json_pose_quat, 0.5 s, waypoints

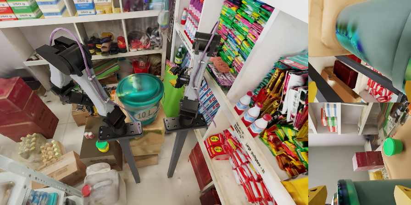R 339 -160 41, 69 68 -24, -13 -21 -97, 70. L 180 242 22, 25 -67 -70, 22 -66 72, 93. Camera -373 54 638, 64 -10 -76, -15 -99 0
{"right": {"position": [0.339, -0.160, 0.041], "rotation": [0.559, -0.736, 0.282, -0.256], "gripper": 0.070}, "left": {"position": [0.180, 0.242, 0.022], "rotation": [0.382, 0.909, 0.153, 0.073], "gripper": 0.093}}

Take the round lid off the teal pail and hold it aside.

{"right": {"position": [0.306, -0.143, 0.051], "rotation": [0.621, -0.705, 0.251, -0.232]}, "left": {"position": [0.177, 0.235, 0.027], "rotation": [0.401, 0.899, 0.161, 0.066]}}
